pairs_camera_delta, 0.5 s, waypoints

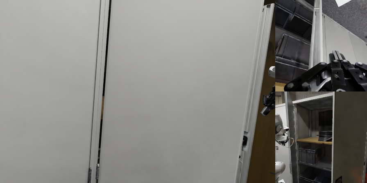R 545 91 768, -60 80 5, 7 11 -99, 0. Camera 652, 9 -99 -9

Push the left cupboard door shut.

position x=-58 y=-7 z=-24 rotation rx=-0.4 ry=+1.2 rz=+1.6 grip=-1
